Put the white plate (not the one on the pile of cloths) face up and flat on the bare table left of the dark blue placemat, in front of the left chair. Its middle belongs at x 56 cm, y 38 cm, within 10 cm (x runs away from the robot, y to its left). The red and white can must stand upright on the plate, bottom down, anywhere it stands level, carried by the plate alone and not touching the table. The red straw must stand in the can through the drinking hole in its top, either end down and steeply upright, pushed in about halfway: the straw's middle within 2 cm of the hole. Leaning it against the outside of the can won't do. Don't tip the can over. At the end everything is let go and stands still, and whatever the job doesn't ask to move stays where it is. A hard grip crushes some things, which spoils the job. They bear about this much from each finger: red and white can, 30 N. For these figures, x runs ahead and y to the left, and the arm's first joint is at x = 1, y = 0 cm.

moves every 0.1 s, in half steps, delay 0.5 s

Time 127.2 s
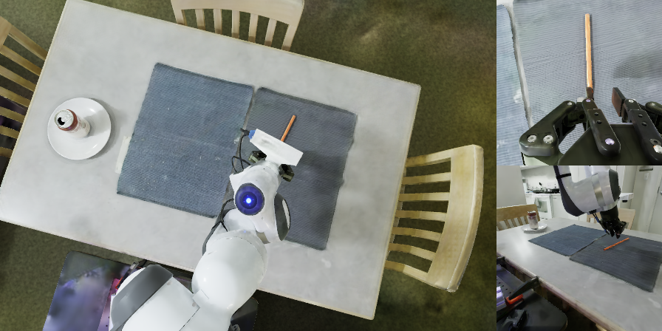C582 R523803299524587542588499452030e472670209

R496500493
R494500494
R493498496
R494498497
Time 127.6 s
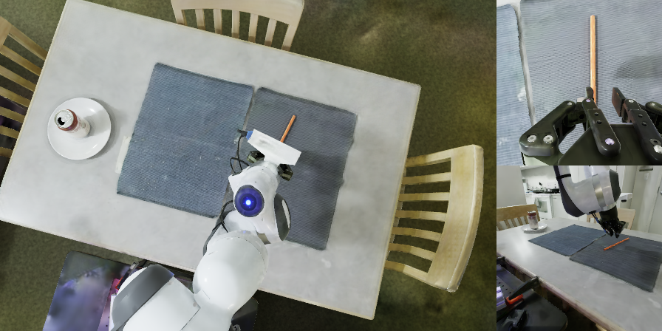C582 R522803300523587545589500455030e472670209

R496496499
R499496499
R499496499
R499496499
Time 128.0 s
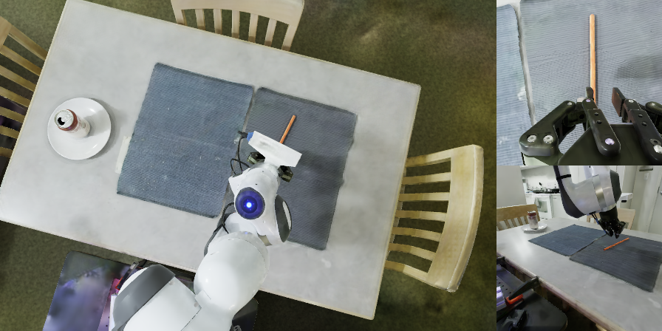C582 R522803299522586545589501454030e473670209

R499496499
R500494500
R500494500
R501494499
R501494499
R501496499
hold
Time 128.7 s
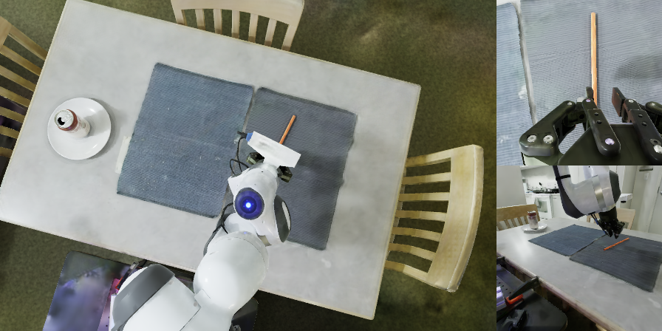C582 R521804299522587545589501454030e472670209

hold
hold
hold
hold
hold
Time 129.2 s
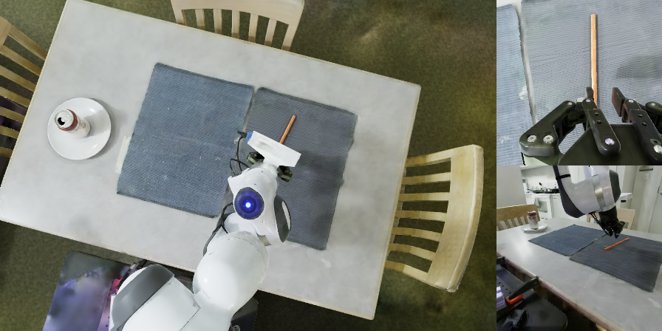C582 R521803299523586545589501454030e472670209

hold
R504518510
R508534523499498499500
R511548531
R511558540
R515564544
R517554543
R515552538
R515546535
R514544531
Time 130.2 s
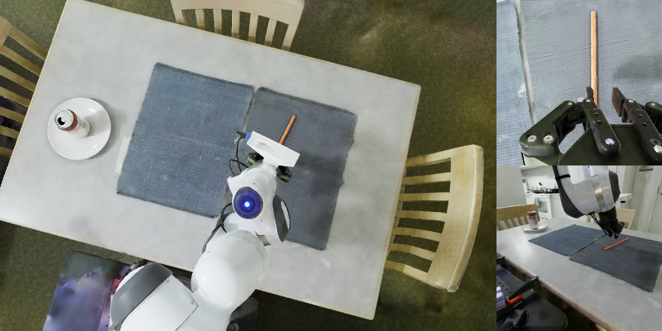C582 R521805299523587543589499455030e472671211

R511538531
R510538530506498503500
R508538528506498503500
R508540528506498503500e511546531
